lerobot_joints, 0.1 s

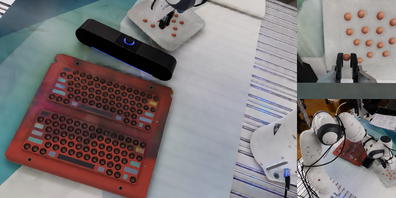R joints -16 16 -13 -138 8 155 32, 430 -255 59, 1 0 -100, -40 -92 0, 14. Camera 385 415 733, 1 -50 -87, -93 -31 18
{"j1.pos": -16.4, "j2.pos": 16.4, "j3.pos": -13.4, "j4.pos": -138.2, "j5.pos": 7.8, "j6.pos": 154.9, "j7.pos": 32.0, "grip.pos": 17}

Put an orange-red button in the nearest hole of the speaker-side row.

{"j1.pos": -12.2, "j2.pos": 4.4, "j3.pos": -15.4, "j4.pos": -144.9, "j5.pos": 1.1, "j6.pos": 149.3, "j7.pos": 42.7, "grip.pos": 11}
